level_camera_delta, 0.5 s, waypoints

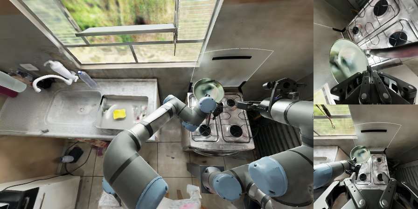R 369 550 211, 1 87 49, 100 1 -4, 87. L 257 830 331, 21 90 38, -43 44 -79, 5. Camera 1083, -8 93 37, 100 8 0

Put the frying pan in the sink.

L288446566499470501495
